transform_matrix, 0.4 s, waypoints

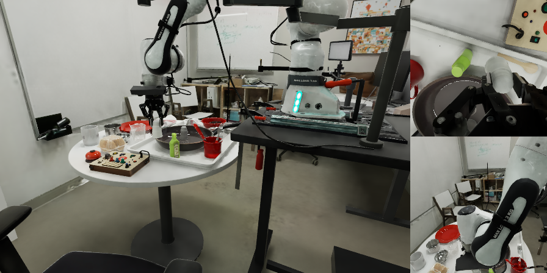R 565 173 164, -1 0 -100, 95 31 -1, 37. Camera -16 935 430, 39 -86 -33, -91 -42 0
matrix: -0.314 0.949 -0.013 0.565 0.950 0.314 -0.002 0.173 0.002 -0.013 -1.000 0.164; gripper: 0.037

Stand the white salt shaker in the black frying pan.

matrix: -0.312 0.950 -0.003 0.567 0.950 0.312 -0.005 0.112 -0.004 -0.005 -1.000 0.155; gripper: 0.000
